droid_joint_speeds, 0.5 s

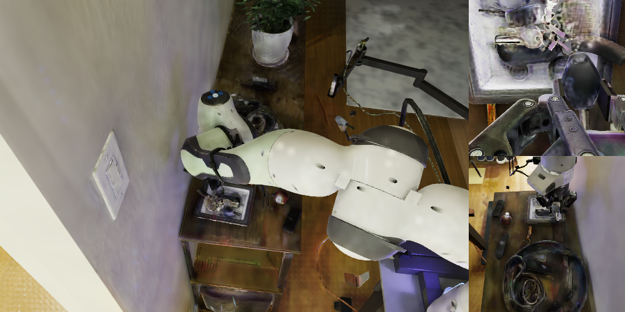R joints 3 58 -41 -85 45 129 43, 626 -345 70, 3 0 -100, 99 -10 3, 35. Camera 489 334 1046, 7 -62 -78, -99 -12 0

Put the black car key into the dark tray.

[0.00, 0.00, 0.01, -0.01, -0.01, 0.01, 0.01, 1.00]
